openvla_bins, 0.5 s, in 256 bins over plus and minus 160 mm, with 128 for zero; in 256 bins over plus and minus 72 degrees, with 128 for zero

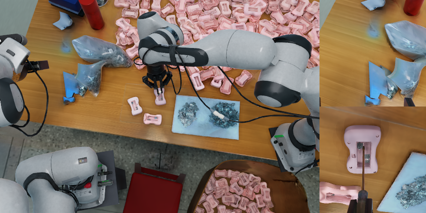R -1 -72 1140, 13 72 68, 98 -19 1, 13. L -439 -134 863, -9 -20 98, 99 -15 6, 90. Camera 1179, 0 -28 -96

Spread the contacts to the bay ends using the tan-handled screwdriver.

128 128 128 128 128 128 0 128 128 128 128 128 128 255
